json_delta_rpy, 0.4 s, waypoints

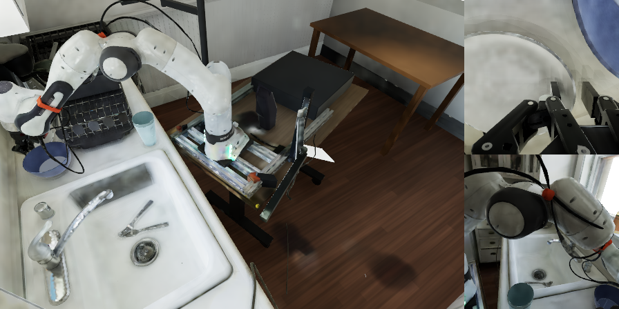R 575 -565 28, 14 -24 -96, 76 64 -5, 30. Camera 596 597 864, -51 -44 -74, -66 75 0

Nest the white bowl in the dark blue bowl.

{"arm": {"position": {"x": -0.3, "y": 0.5, "z": 0.0}, "rotation": {"roll": 0.3, "pitch": 0.6, "yaw": -0.1}, "grip": 0.00}}
